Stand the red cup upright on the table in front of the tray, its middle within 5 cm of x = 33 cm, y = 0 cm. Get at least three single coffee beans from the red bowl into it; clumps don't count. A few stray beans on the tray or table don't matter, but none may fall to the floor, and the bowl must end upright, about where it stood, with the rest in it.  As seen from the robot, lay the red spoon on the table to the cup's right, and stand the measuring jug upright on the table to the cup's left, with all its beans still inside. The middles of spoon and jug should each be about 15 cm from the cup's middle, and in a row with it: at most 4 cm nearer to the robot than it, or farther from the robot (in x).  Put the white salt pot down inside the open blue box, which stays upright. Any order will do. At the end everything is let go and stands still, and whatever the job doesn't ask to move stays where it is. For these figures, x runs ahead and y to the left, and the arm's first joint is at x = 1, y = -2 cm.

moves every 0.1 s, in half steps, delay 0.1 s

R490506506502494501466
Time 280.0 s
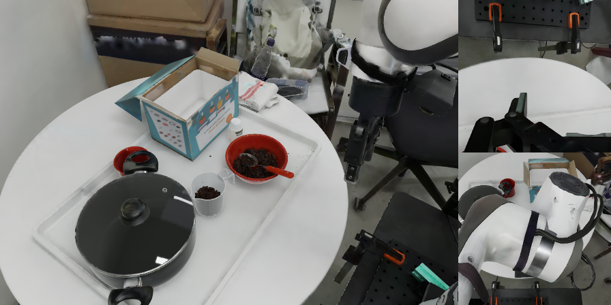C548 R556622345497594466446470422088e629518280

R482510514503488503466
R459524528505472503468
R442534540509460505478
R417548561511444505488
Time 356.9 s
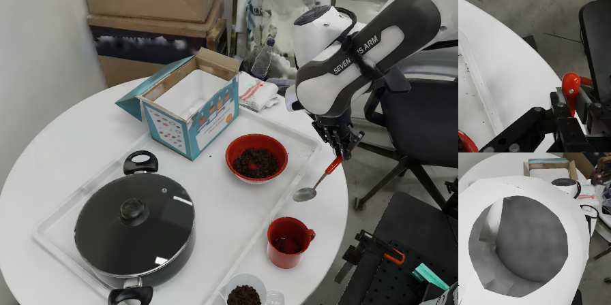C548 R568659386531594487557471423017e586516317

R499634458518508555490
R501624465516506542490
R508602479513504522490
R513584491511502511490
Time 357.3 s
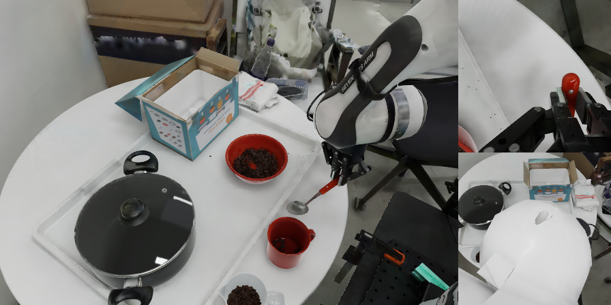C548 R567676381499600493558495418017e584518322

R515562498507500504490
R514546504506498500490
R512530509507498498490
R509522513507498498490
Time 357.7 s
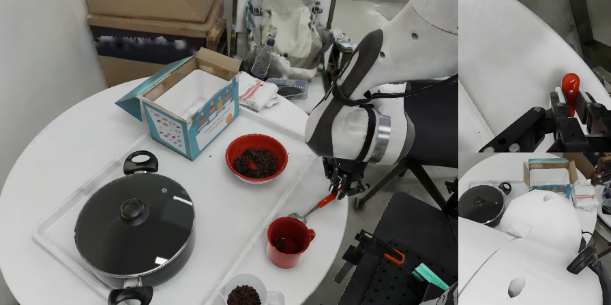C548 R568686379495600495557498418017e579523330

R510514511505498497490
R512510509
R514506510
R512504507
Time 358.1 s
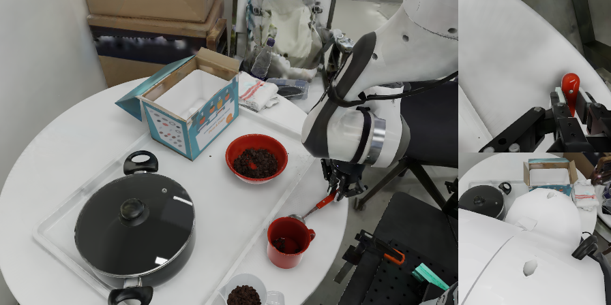C548 R567687380495600495557499418017e579524332

R513504506
R513504506
R513504506
R510504503
R506502500
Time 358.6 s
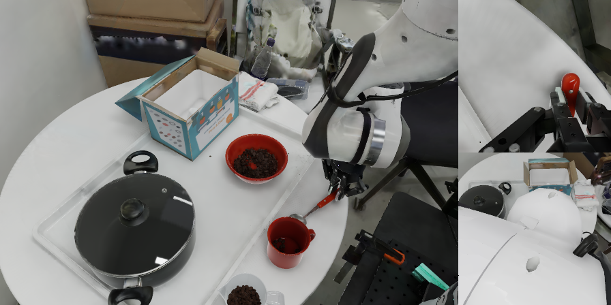C548 R568688381496600496558499418017e578524333

R502502499
R503502497
R503502497
R503502497
R503500497
R503500497
R501500496
R501500496
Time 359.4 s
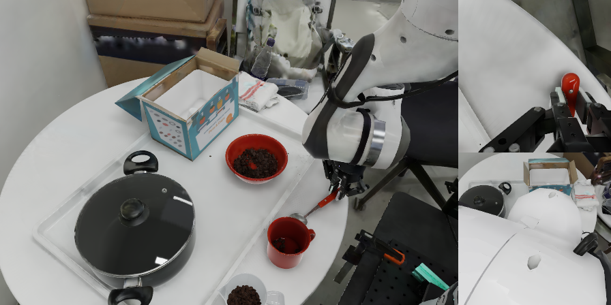C548 R569688381496600497558500418017e578524333

hold
hold
hold
hold
R498498499500500500529
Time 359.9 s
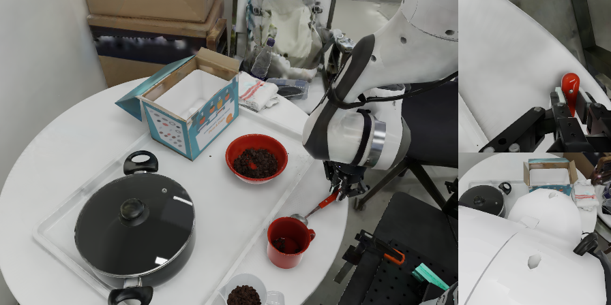C548 R569688381496600497558500418017e578524333

R498498499500500500529
R498498499500500500529
R498498501500500500519
R498498501500500500510
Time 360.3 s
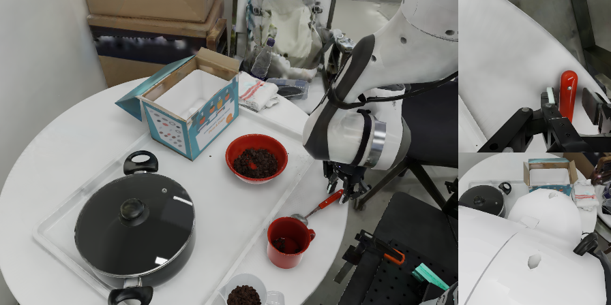C548 R569688380496600497558499418040e578524333

hold
hold
hold
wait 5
R501486502
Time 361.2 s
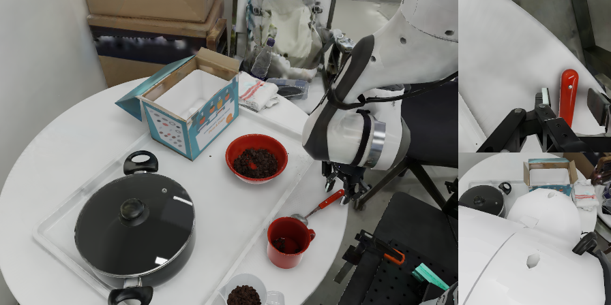C548 R569688380497600497558499419046e578524333

R501474502
R499446502
R499422498
R507396512
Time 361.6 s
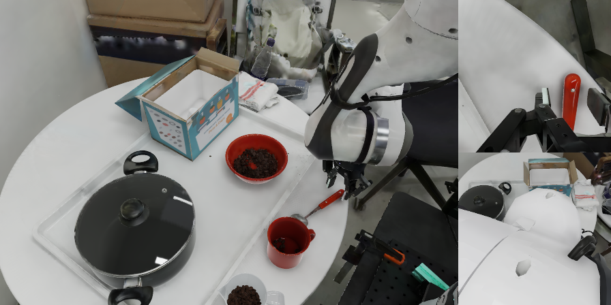C548 R570685383498600498558499419046e579523330

R516378527498502506500
R524378542498502508500
R530384550496504507500
R526406548496504507500
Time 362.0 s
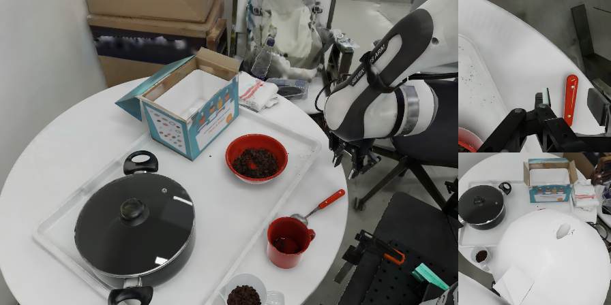C548 R573670389498600499559500419046e589517321

R521426545
R516450533
R513468522
R508482510
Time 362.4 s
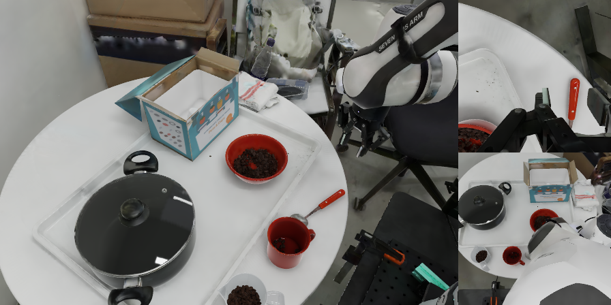C548 R576660396495600499557502418046e597514315

R505490503
R504494501
R504494501
R504494501
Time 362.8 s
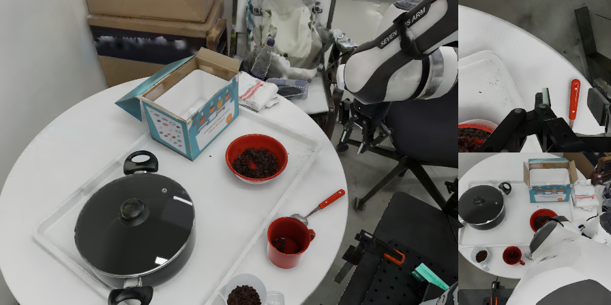C548 R576659397496600499557501418046e598514315

R504494501
R501496502
hold
hold
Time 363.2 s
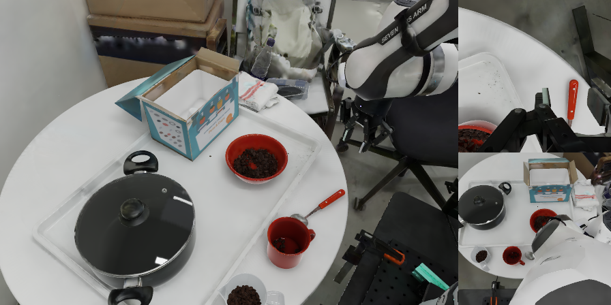C548 R577658397496600497557500418046e598514315

hold
hold
hold
hold
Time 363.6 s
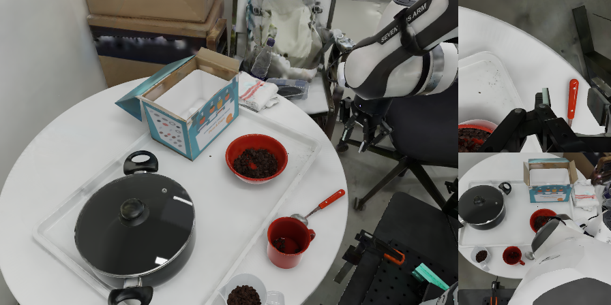C548 R576658397496600497557500418046e598514315

hold
hold
hold
hold
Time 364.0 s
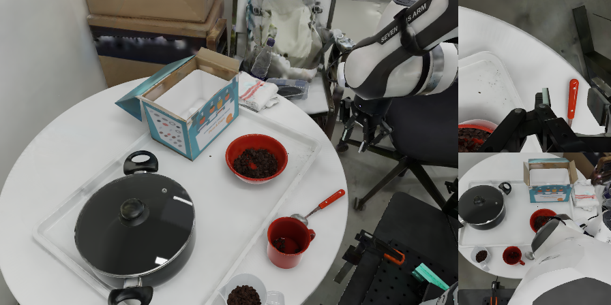C548 R576658397496600497557500418046e598514315

hold
hold
hold
hold
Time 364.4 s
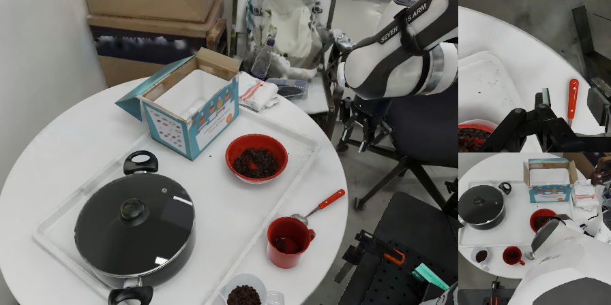C548 R576658397496600497557500418046e598514315

hold
hold
hold
hold
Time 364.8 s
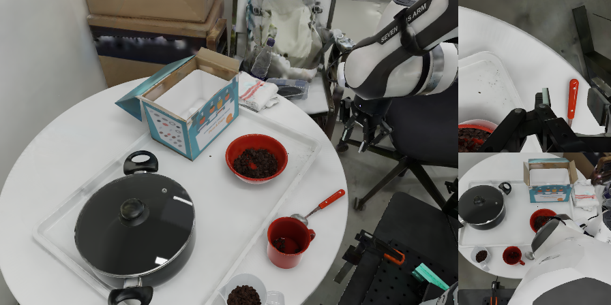C548 R576658397496600497557500418046e598514315

done
